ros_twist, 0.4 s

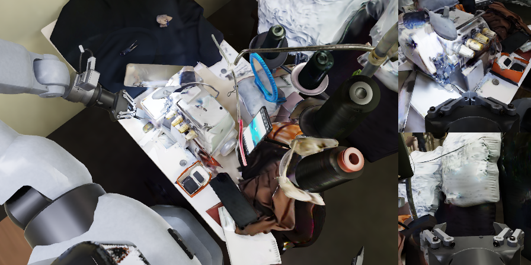R 413 -319 241, 91 29 -29, 30 -96 -3, 90. L 253 338 130, 47 -56 -68, -76 -66 1, 0. Camera 138 -16 973, 22 25 -94, 75 -67 0

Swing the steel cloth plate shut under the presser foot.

right_twist: {linear: {x: 0.000, y: 0.000, z: 0.000}, angular: {x: 0.00, y: 0.00, z: 0.00}}
right_gripper: {position: 0.090}
left_twist: {linear: {x: 0.039, y: 0.141, z: 0.017}, angular: {x: 0.17, y: 0.16, z: -0.03}}
left_gripper: {position: 0.000}
